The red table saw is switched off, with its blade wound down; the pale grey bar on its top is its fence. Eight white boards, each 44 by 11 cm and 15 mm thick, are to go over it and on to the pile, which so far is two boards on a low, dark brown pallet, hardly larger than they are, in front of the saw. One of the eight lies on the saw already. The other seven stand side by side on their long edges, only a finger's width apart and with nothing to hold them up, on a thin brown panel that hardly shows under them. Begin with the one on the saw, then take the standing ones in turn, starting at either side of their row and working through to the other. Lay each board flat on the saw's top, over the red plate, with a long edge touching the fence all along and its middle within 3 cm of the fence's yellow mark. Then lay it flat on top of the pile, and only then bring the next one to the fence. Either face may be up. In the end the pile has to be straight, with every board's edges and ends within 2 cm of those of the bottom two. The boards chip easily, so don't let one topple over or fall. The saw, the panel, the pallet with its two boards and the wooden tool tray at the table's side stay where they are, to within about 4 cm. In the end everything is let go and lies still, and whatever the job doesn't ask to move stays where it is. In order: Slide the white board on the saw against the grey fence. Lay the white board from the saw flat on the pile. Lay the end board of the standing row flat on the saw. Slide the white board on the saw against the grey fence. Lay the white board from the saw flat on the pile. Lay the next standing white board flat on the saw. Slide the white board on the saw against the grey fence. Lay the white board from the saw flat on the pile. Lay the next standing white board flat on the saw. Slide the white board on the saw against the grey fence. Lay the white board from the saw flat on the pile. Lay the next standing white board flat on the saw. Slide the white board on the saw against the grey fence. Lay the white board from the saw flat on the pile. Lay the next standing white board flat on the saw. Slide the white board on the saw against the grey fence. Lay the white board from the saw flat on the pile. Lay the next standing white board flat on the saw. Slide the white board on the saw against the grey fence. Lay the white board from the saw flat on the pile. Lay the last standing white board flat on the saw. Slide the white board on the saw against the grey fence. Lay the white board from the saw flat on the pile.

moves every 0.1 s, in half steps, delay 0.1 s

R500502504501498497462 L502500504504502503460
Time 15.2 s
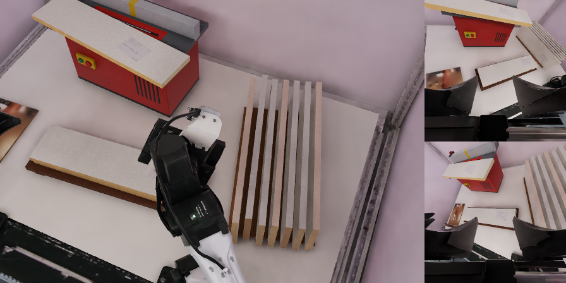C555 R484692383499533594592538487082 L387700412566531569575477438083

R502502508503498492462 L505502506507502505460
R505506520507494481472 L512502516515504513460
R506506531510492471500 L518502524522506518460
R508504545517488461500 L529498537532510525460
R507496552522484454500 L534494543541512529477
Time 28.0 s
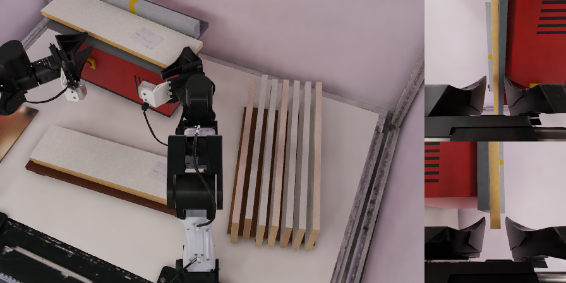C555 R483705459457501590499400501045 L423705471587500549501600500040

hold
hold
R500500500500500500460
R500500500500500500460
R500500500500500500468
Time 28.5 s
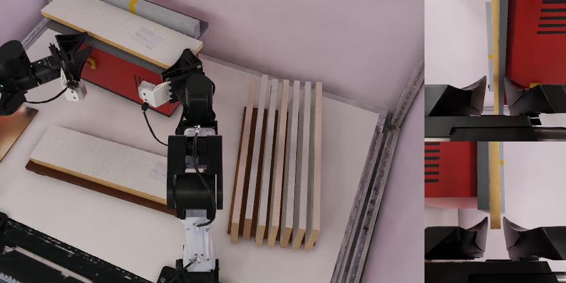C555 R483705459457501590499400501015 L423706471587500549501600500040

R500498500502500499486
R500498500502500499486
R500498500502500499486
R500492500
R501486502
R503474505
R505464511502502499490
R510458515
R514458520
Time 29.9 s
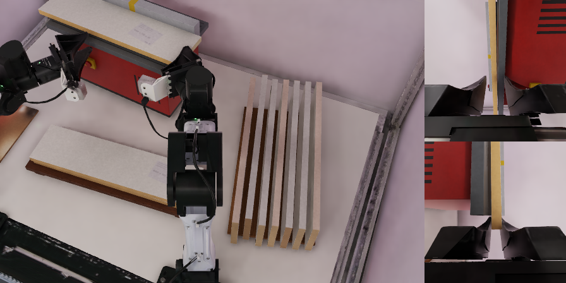C555 R482704462455502589499400502015 L423706471587500549501600500040

R520508508504506500490
R519508507503506501490
R520506506503506501490
R522506505501508502490
R521506503501508502490
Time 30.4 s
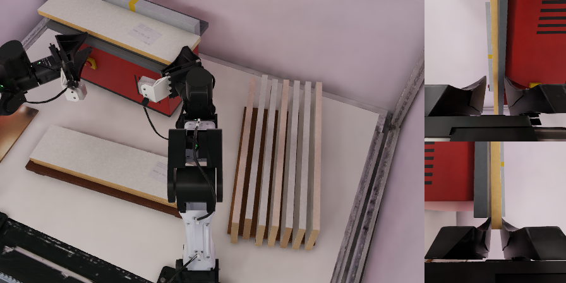C555 R482704463454501589499400501015 L423706471587500549501600500040

R522506505501508502530
R522506505501508502530
R520504504501506502527
R515502499
R505502497
R499506498
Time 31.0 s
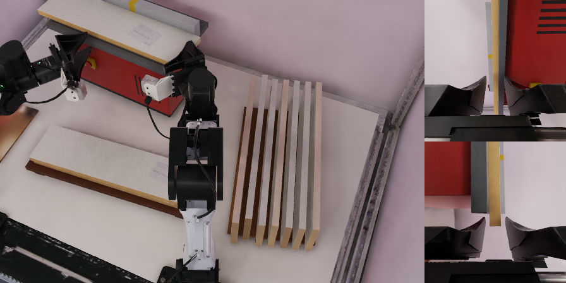C555 R485704464458499591499400499044 L423706471587500549501600500040

R496508497
R491506491
R488506484
R486506480
R484500476497496499500
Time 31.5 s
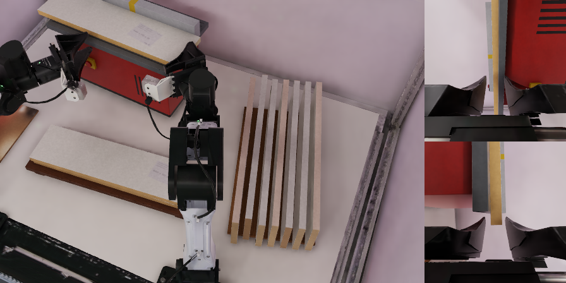C555 R485706463458501591500400501044 L423706471587500549501600500040

R485488474
R484478472
R483480473
R482486482
R482490486
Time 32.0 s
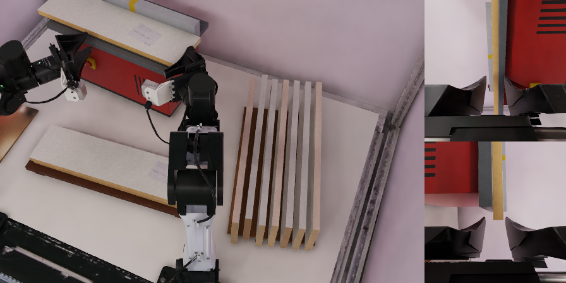C555 R485705460458501591499400501044 L423706471587500549501600500040

R482494491
R484492490
R484494490
R484494490
R485494492
R490494494
R496498497
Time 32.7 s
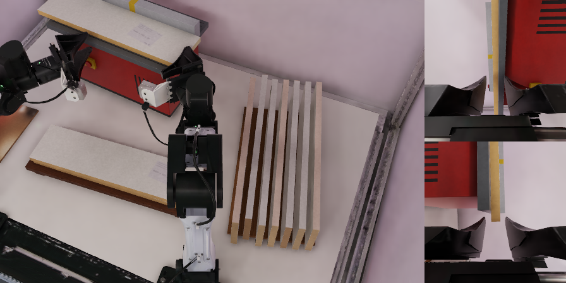C555 R482704459457500590499400500044 L423706471587500549501600500040

R502504499
R502506499
R501506502
hold
hold
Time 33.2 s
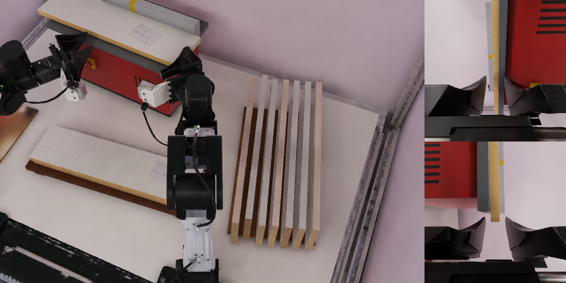C555 R482704459457501590499400501044 L423706471587500549501600500040

hold
R495500504
R488500508
R490500507
R490500507
R496500506500498500460
R499500507500498500460
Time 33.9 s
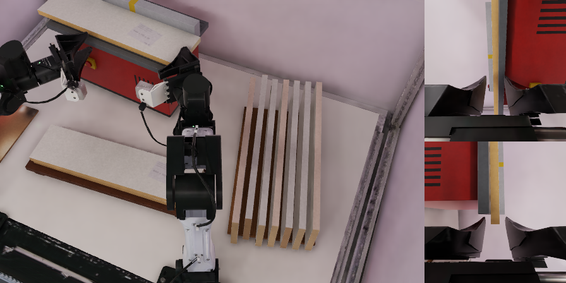C555 R481704459457501590499400501032 L423706471587500549501600500040

R499500507500498500469
R499498507502498499486
R499498507502498499486
R499498507502498499486
R495494503502500499490
R494490496502502499490
R485482483502508499490
R473476466503512501490
R459470447501520502490
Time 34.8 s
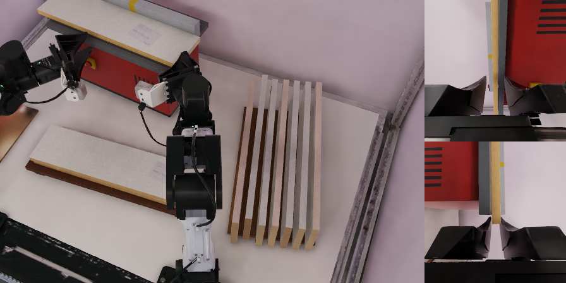C555 R480705458458502591499400502015 L423706471587500549501600500040

R455466429503526501490
R451468421503530501490
R449474420505530502490
R468480442505522502490
R475488448505522502490
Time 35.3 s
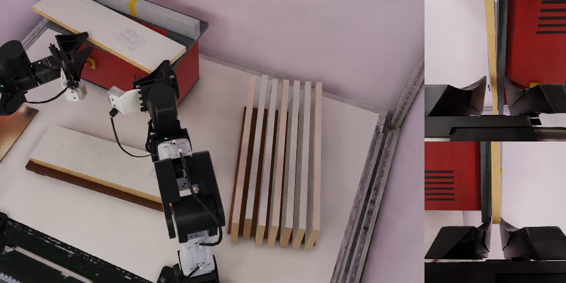C555 R469702448470504595498400503015 L423706471587500549501600500040

R481492456506520504490
R477496453506522504490
R488496461506518504490
R495498467504516503490
R500500471504514503490
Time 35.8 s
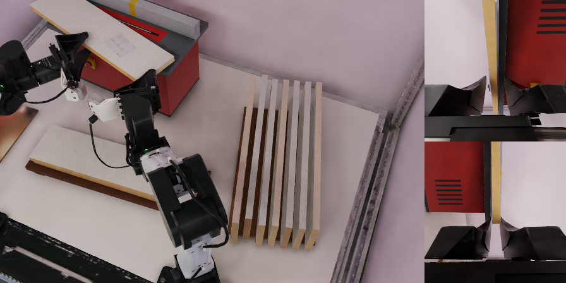C555 R462703442479503598498400503015 L423706471587500549501600500040

R498502472504512503490
R498504472504512503490
R499506476504512503490
R501504479504510503490
R502506481504510503490
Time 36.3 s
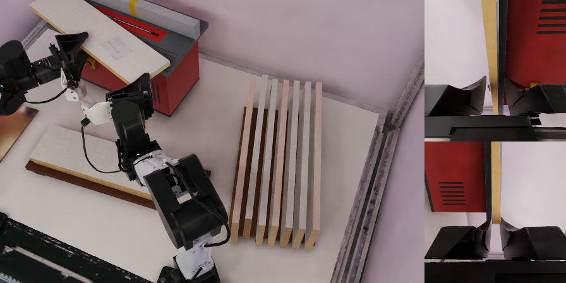C555 R459703439483502599498400502015 L423706471587500549501600500040

R503510483504510503490
R503510483504510503490
R506508486504508503490
R510506489502508504490
R513506489502506504490
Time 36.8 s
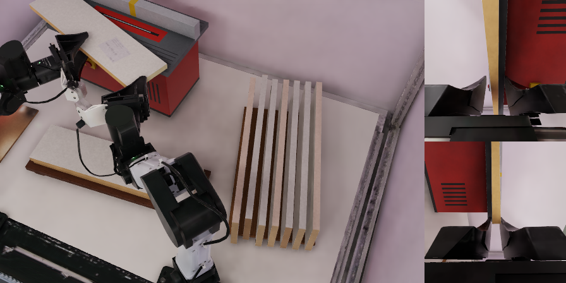C555 R457704438485502599498400502015 L423706471587500549501600500040

R513504489502506504490
R513506489502506504490
R512504492502506504490
R511502495
R510498497
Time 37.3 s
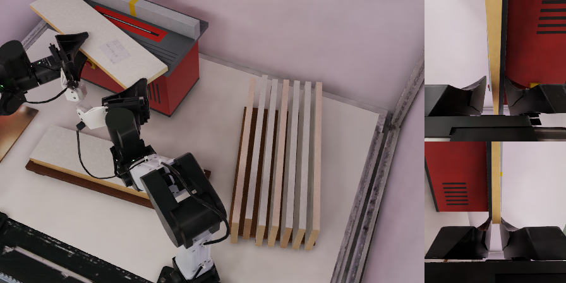C555 R457705437486501599499400501015 L423706471587500549501600500040

R508496498
R508496498
R508496498
R509496500
R507496501
R506496499
R504496500
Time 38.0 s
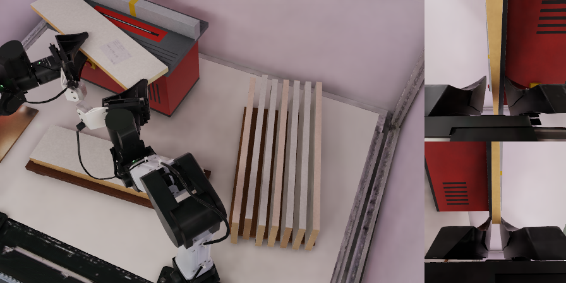C555 R458705437486501599499400501015 L423706471587500549501600500040

R504496500
R502496499
hold
hold
hold
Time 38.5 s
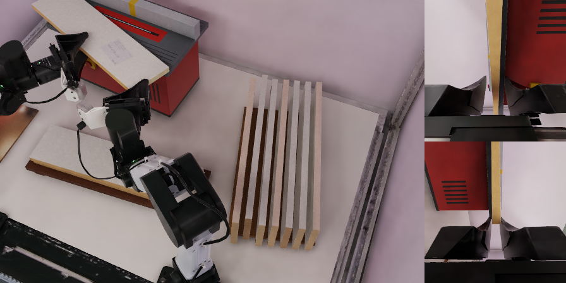C555 R458705437488501599499400501015 L423706471587500549501600500040

hold
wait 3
R500498500500498500526 L500500500500500500460
R498498501500498500526 L500500500500500500460
R498498501500498500524 L500500500500500500473
R490504503499494498500 L499496498500500500486
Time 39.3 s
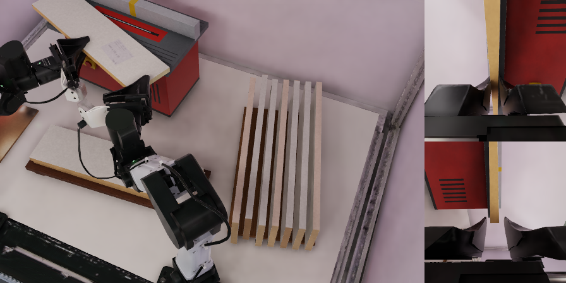C555 R459704436490500599500400500039 L423706471587500549500600499015

R487510504498492496500 L500496500500500500486
R487510504498492496500 L500496500500500500486
R487510504498494496500
R498510496498494496500
R508510489
R535510472497498499500
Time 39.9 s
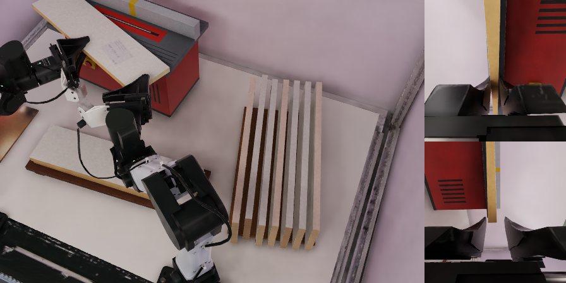C555 R459704436488500599500400500040 L423706471587500549500600499016

R562504457
R558490463499502503500
R563490465498504505485
R563504470493504508485
R578524465485506510489
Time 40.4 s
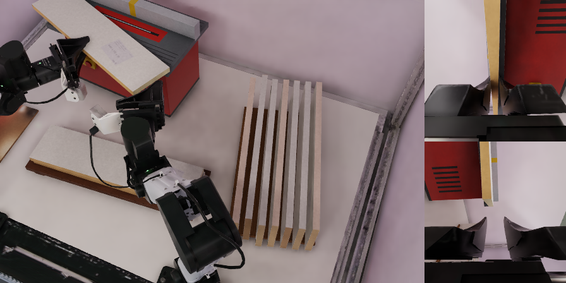C555 R470701429490498599502400498026 L423706471587500549500600499016

R560526473486506507500
R558524477484506512500 L499488498502500499490
R561532480479508517500 L499480498505500497490
R577538476476510518500 L499472498507500497490
R589534473475516526500 L498442496514500493490
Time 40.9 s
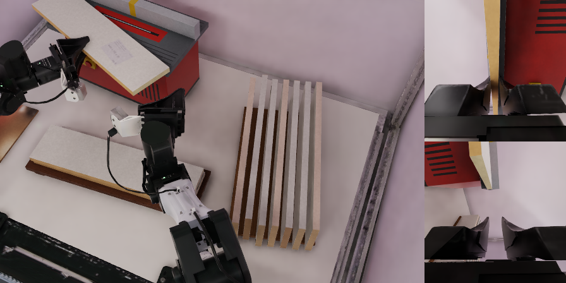C555 R482701425495501600509400501026 L423706471587501550500600499016

R585538473471516532500 L495412494523500489490
R561544480471512527500 L495406494525500488490
R550542485471512527500 L494378492534500484490
R540528490475510527500 L493350490542500477490
R526514494482508522500 L493350490542500477490
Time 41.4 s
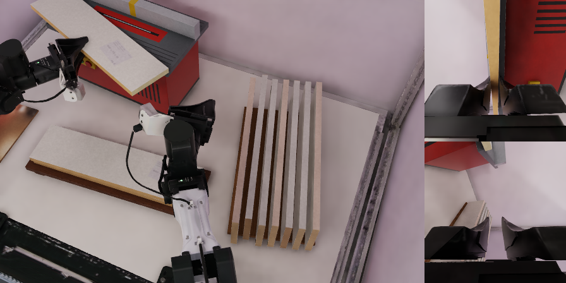C555 R498705420507514599525404512026 L422706470587503550498600497016

R515504495488506517500 L494352492544500477490
R501502497494502510500 L494354492544500477490
R499500498495500507500 L494356492546500476490
R500496500 L494356492546500476490
R500492500 L494356492546500476490
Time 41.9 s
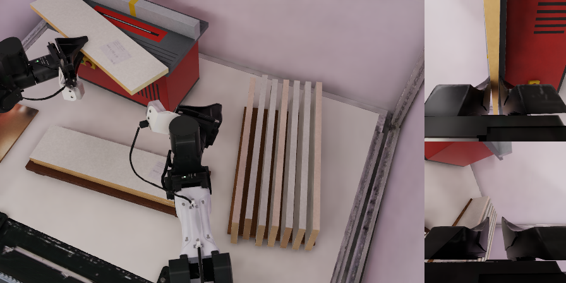C555 R500707419508519598530406516026 L422705470587504550497600497016

R516492497496506511500 L491330486553498472490
R516492497498506510500 L491348486550500474490
R518498496497506508500 L493376486542500477490
R520506495493508512500 L490388480541498478490
R528510493486512518500 L489390477540498481490
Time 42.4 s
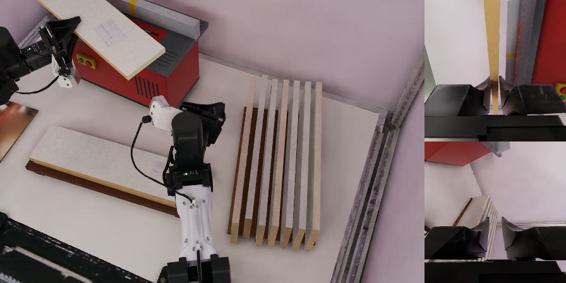C555 R503706419510521597536408516026 L421688469586490549505599512016

R538508491484516523500 L486374471543498479490
R528510493486514518500 L486378471541498478490
R525522492484514521500 L484372457540496476490
R525530492480514523500 L480378445533492477490
R531528494479516526500 L477388442529490477490
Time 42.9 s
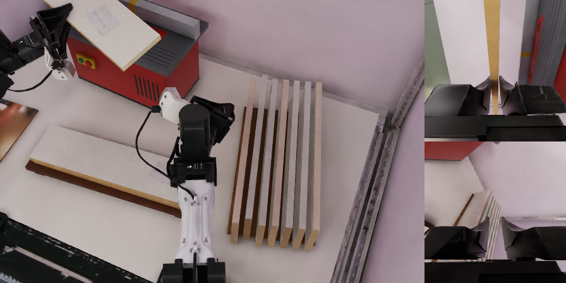C555 R508705417516528595548414518026 L419675466585479549510597523016

R532526493478520528500 L479402428516486477490
R528528493475522532500 L481422418502482477490
R522530494478518528500 L484452434495482480490
R523532491475520532500 L487486435481478483490
R524536491474522534500 L490518443466474485490
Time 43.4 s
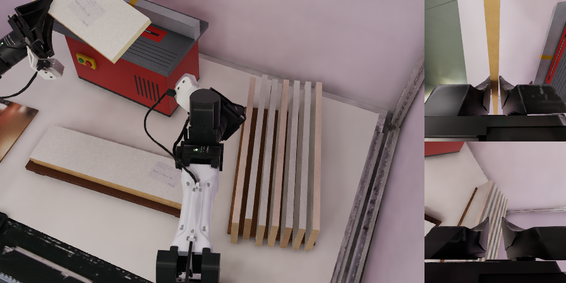C555 R514705417521539590563424518026 L416658451580468551519594529016

R524536491470526539500 L503556445449472491490
R523538491471528541500 L512576441443474496490
R513536489475520532500 L509572472455478499490
R509540487475520532500 L508578480457474503490
R507538488475520532500 L513576476460474504490
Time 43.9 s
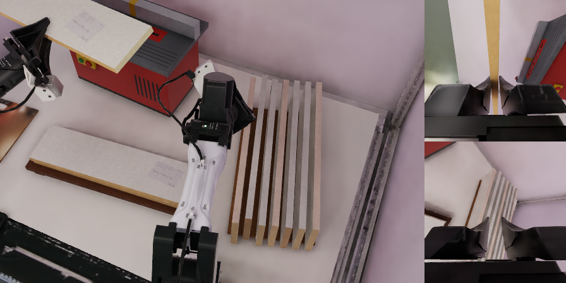C555 R519708417524556580580442516026 L418664436574482565518598506016

R507530492478518528500 L509560473465474501490
R508530494478518528500 L520556455467480500490
R506534490478518528500 L520552455468478502490
R505534491478518528500 L521554457470476501490
R505534491478520528500 L527566449472474507490
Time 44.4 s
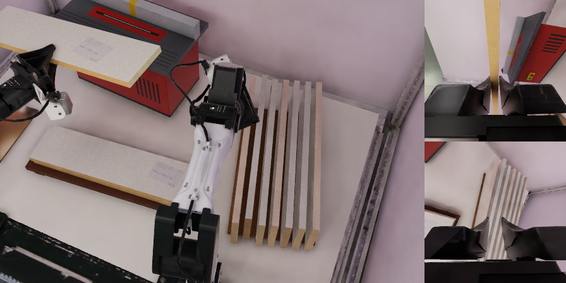C555 R521710417523566572589456511026 L419673428567498574513599491016

R502534490476518529500 L529578446475474512490
R502534490476520529500 L530584441475472517490
R500536491476520529500 L529584440481472516490
R497538490477520531500 L526582439485470516490
R497540490477518531500 L522584439492468515490
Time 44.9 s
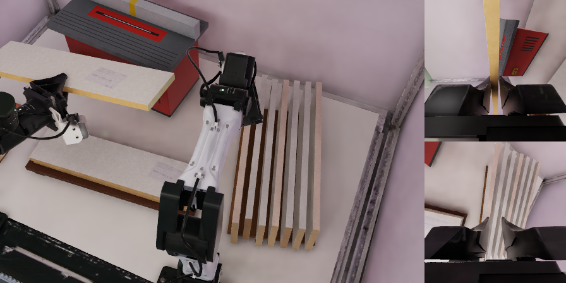C555 R522714417519577561597474503026 L426684414560515579506597477016

R497542490477518531500 L522590440496470515490
R496544491477518531500 L521592446502472513490
R493546490476518529500 L516592450505474511490
R491550491479516526500 L511596459511476508490
R492554488481514525500 L509596467514476506490
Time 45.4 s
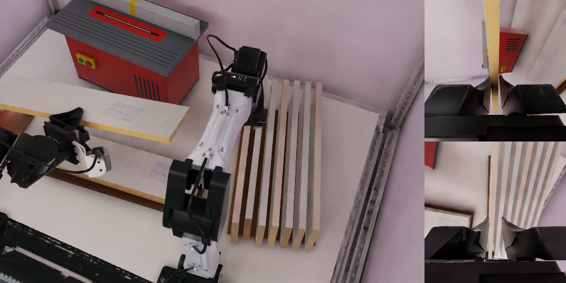C555 R522718418513584552599489494026 L433697404554524581501596472016

R492552488484512521500 L502586477516478506490
R495552489485508516500 L495592485520478504490
R496556491488506512500 L489598490520480504490
R495552489488502508500 L481602493522482505490
R497552488490502507500 L477602498523482507490
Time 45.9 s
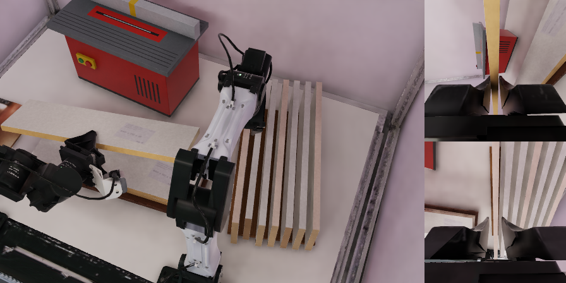C555 R521724417508588547599498487026 L438711398552524582501596471016

R498542492491500504500 L475596499523484507490
R499536494493500503500 L473588500522484505490
R502530495495500503500 L471584499522484505490
R501530493494498501500 L469584499524486508490
R500530491492498502500 L466588499525488510490
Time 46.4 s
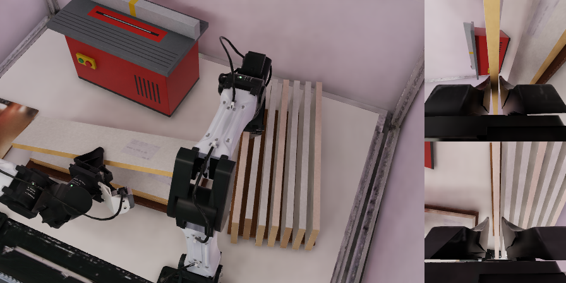C555 R521726417508588547599499487026 L439723397552522583503596472016

R500530491492498502500 L465592497524490513490
R500526491492498502500 L465588497524492513490
R500518496 L466580494524494513490
R501508497 L465570497524494513490
L462554500521492512490
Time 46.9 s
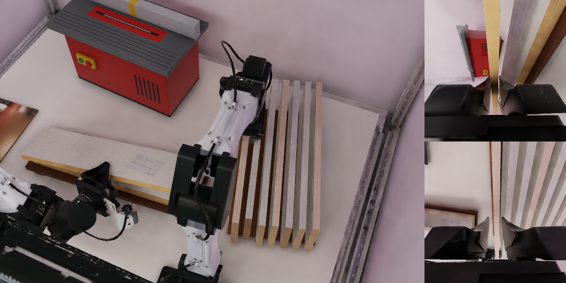C555 R521730416507590543599499486026 L441736395554520581501597475016

L461548501521492512490
L457546503521492512490
L457550503522492514490
L455554504522492518490
L455550504521492516490
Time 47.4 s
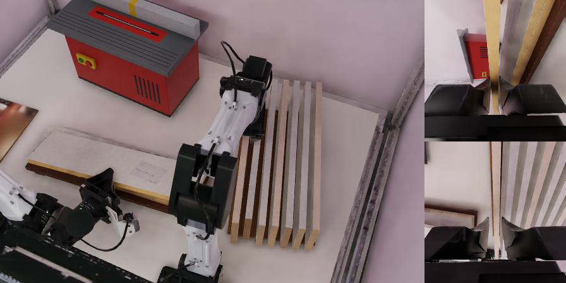C555 R521730416506590543599499487026 L442740394557517580501598478016

L455548504520492515490
L455548504519492513490
L454546506518492514490
L454540506515492513490
L454536506514490511490
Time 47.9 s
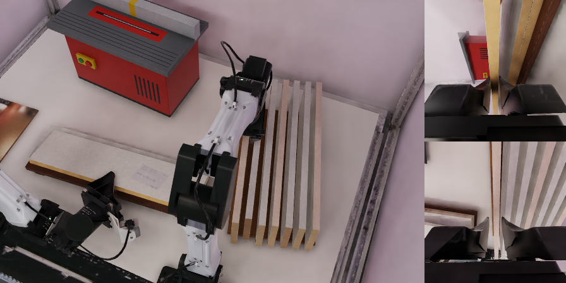C555 R521730416506590543599499487026 L442742394558515580500598482016

L454534506511490510490
L452536507512490512490
L452538507513490514490
L457536507511490513490
L467522509508490507490
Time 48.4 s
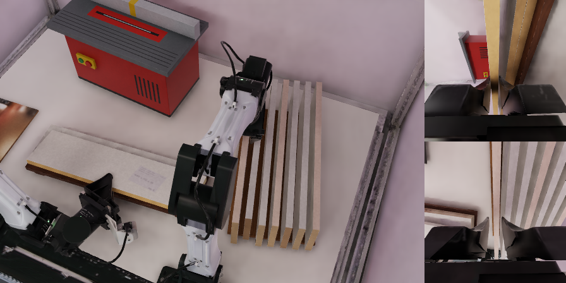C555 R521730416506590543599499487026 L439746393557514581495599486016

L479504508504492500490
L487502506
L493502503
hold
hold
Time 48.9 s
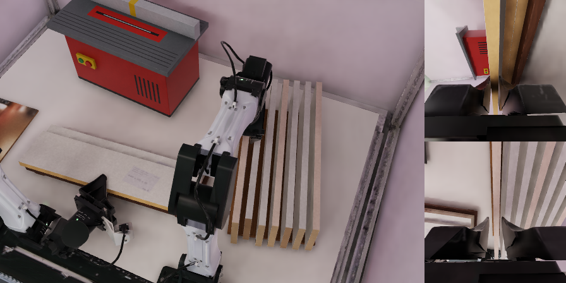C555 R521730416506590543599499487026 L436747394554512583496599488016

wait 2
L502504499500500500538
L502510499500500500538
L503514501499502503533
L505522497500504504500
L509526496497508508500
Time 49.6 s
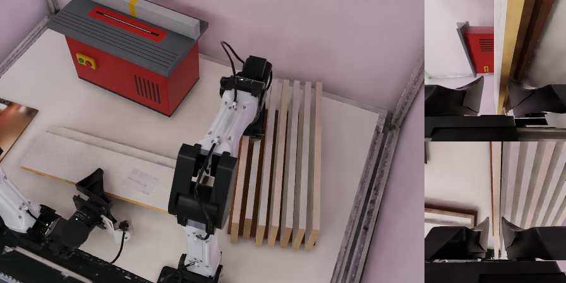C555 R521730416506590543599499487026 L435746395551510586500599489052

L511526495498508510500
L509522487498510510500
L505520478498508510500
L499522456496508511500
L494522436496506511500
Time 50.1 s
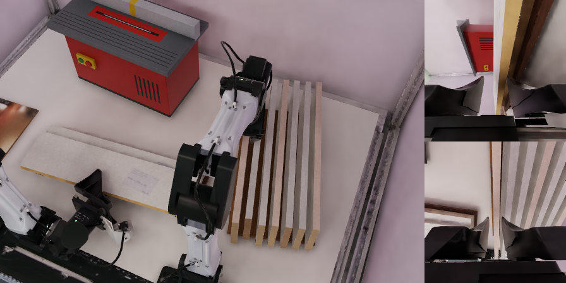C555 R521730416506590543599499487026 L434747393550509586500599490052

L495518438495504509500
L488516452496502511500
L482520482497500512460
L479524501499500516460
L483524506501500515466
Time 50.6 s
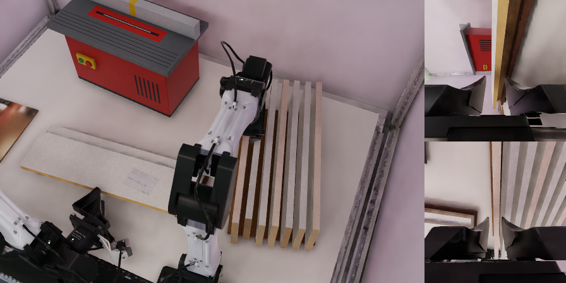C555 R521730416506590543599499487026 L434747384551509586502599488014

L491520504500502513493
L495518509499502512500
L500518513497504512500
L504518527498504514500
L506518541499504516500
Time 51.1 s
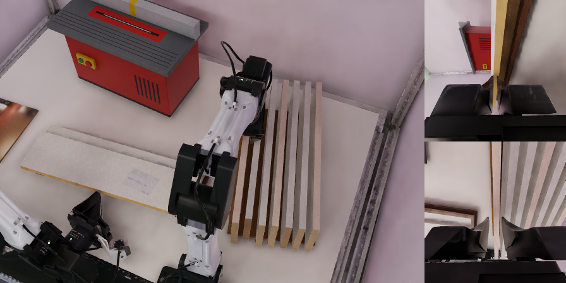C555 R521730416506590543599499487026 L433748384551509586503599488004

L516516552498504514500
L526512554494506512500
L531514547494510510500
L533518542494512512500
L531522532495514513500
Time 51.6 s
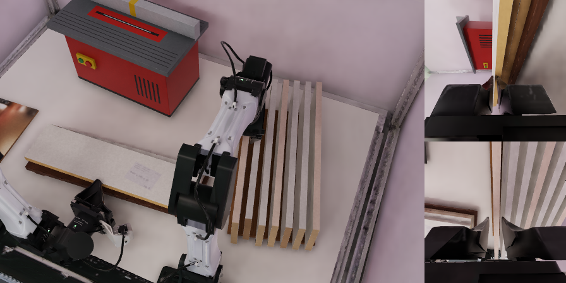C555 R521730416506590543599499487026 L434747394547508588503599490004

L526522523495516513500
R500502500 L522522514496516515500
R500506500 L520524508496516515500
R501514502496500502500 L518526505496516515500
R502520504495500503500 L516528506496514515500
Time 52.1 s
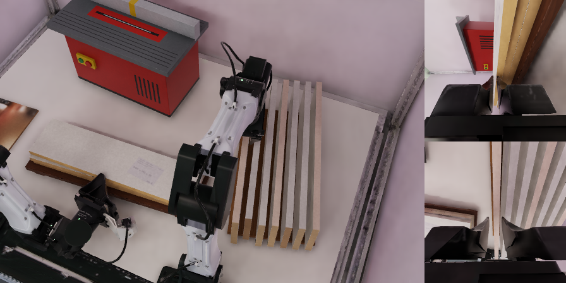C555 R521731416506590542599499487026 L435746396547508588503599490004

R503528505493500503500 L513526498496514515496
R503542507490500503500 L509524491496514515500
R501546506490500503500 L505520482496514515500
R501544506492500502500 L503514474495512513500
R502534508 L502510472494512512500
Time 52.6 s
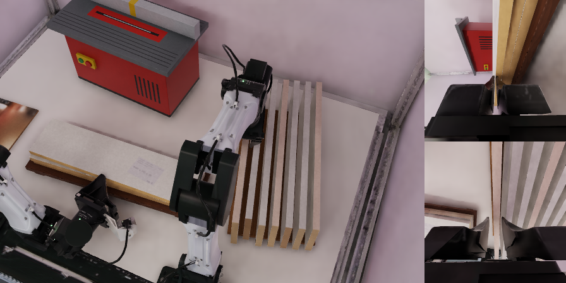C555 R521735415505592539599500487026 L435748396547509588499600490000

R502524513 L503502470495512507500
R502524514 L506492471494510501500
R502524513 L507488472493506499500
R501526511 L507488472493506499500
R501524511 L509486473493506499500
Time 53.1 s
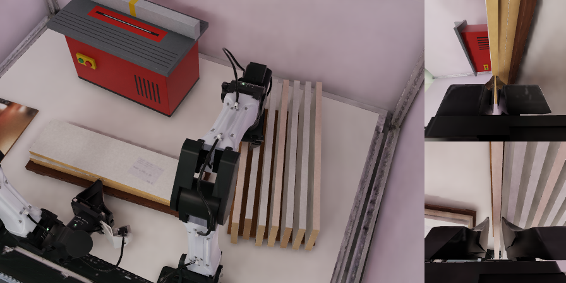C555 R521736415505592540599500487026 L433748393549511586495599490000

R501522511 L507490479495506498500
R501520511 L508492485496506500500
R500520509 L510492489495504498500
R500520509 L510492489495506498500
R501518506 L512492488495506498500
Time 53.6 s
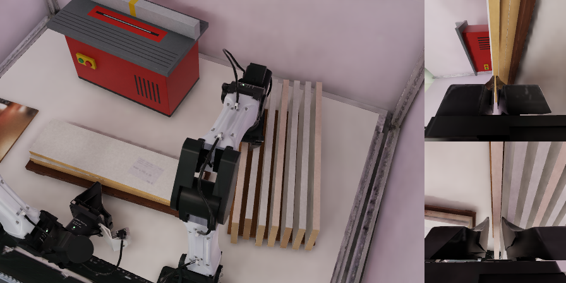C555 R521737416505592539599500487026 L433748391549511586495599490000

R502510504 L512492488495506498500
L512492488495506498500
L511494490495504498500
L508500494496504500500
L505506497
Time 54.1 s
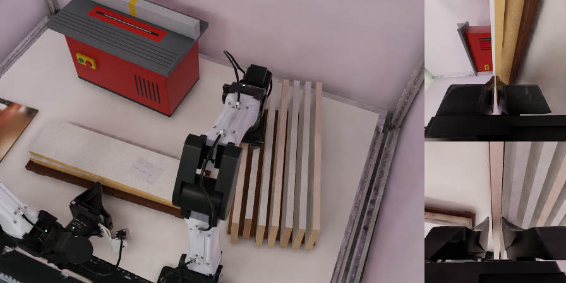C555 R522739416505592539599500487026 L434746390550511586497599489000

L502508499
L502506499
L500504500
hold
hold
